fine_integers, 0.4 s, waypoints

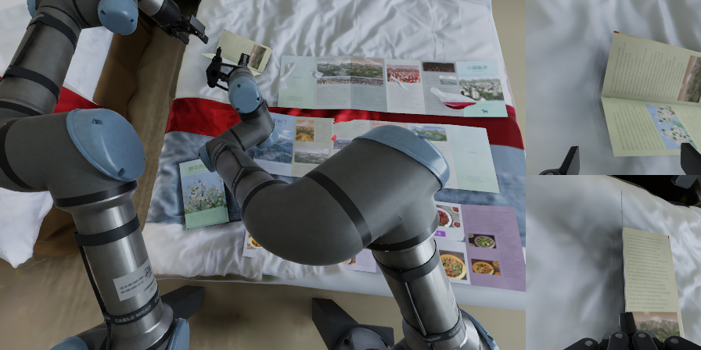R 825 93 63, 76 21 -62, 65 -30 70, 2. L 898 237 108, 15 -40 -90, -30 -89 35, 87. Camera 256 -61 738, 29 6 -96, 8 -100 -4
82485,9343,6333,19831,16012,11322,190,89752,23707,10764,27080,-3722,2908,8653

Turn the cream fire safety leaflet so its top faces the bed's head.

82581,9353,6543,19843,16004,11350,0,89997,23278,10456,27077,-3843,2871,8598
